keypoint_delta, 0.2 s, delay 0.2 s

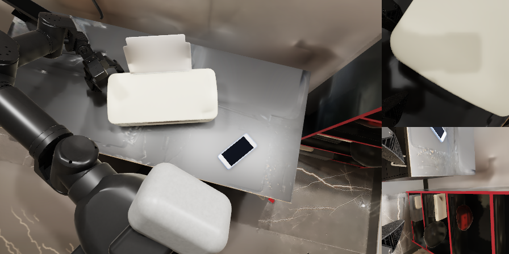R 415 894 -228, 30 59 75, 93 -2 -36, 92. L -332 1053 402, 20 94 -28, -84 1 -55, 92. Camera 1102, 0 98 21, 100 0 0

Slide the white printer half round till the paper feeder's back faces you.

L495503476504499503498498495
